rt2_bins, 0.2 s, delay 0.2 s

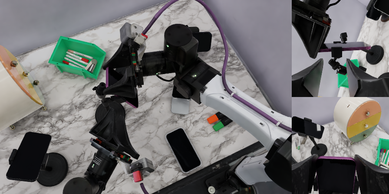R 383 -34 313, 30 95 -5, 94 -31 -15, 71. L 287 -18 276, 60 -79 10, -33 -36 -88, 43. Camera 121 -16 853, 30 -15 -94, -41 -91 1

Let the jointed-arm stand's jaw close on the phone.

0 128 129 128 128 129 129 168 128 128 128 128 128 128 132
